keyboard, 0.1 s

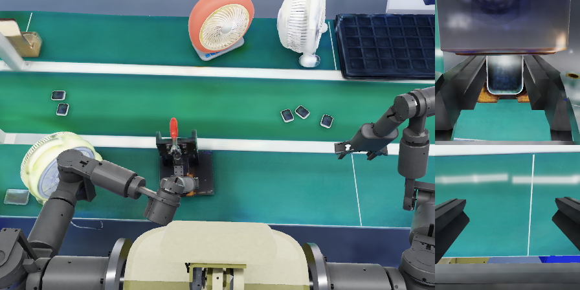R 443 1095 422, 1 100 2, 100 -1 -3, 78. L -100 1192 362, -2 95 31, 100 0 6, 36. Camera 1236, 1 92 39, 100 -1 0

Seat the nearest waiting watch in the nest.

L> d1 r3 x10
